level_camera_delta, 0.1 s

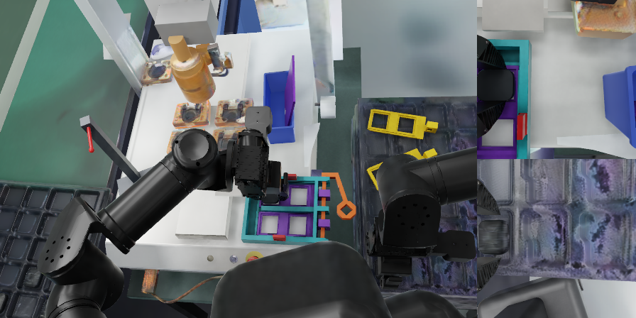R 129 1008 274, -3 100 6, -8 6 -100, 49. L -97 938 426, 5 99 14, 99 -3 -11, 37. Camera 967, -15 86 48, 98 18 0

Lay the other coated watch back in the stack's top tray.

R500500500500500500509 L500500500500500500463
